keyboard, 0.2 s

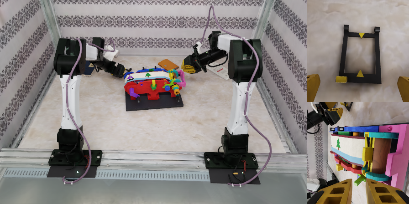R 144 656 924, -82 56 11, 57 82 11, 13. L -210 768 1067, 36 75 56, 87 -4 -50, 89. Camera 820, 0 69 73, 100 0 0

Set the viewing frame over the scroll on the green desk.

R> x1
